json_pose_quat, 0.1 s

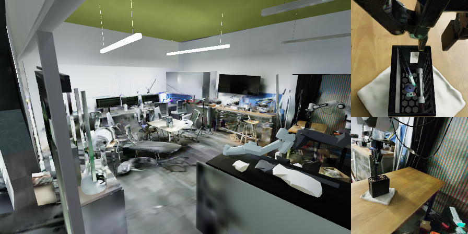R 676 100 248, 1 13 -99, 99 -12 -1, 26. Camera -24 4896 1231, 71 -66 -25, -68 -73 0
{"arm": {"position": [0.676, 0.100, 0.248], "rotation": [0.046, -0.748, -0.660, -0.048], "gripper": 0.026}}

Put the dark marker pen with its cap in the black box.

{"done": true}
